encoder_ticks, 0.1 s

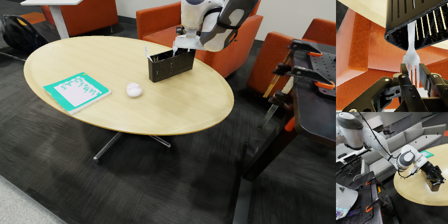R joints 46 83 -51 -109 15 173 86, 628 -197 148, 24 -72 -66, 95 31 1, 23. Camera 359 611 454, 30 -65 -70, -89 -45 3
2575,2987,1471,811,2223,4013,3025,23

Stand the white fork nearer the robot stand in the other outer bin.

2578,2984,1469,807,2223,4011,3021,0
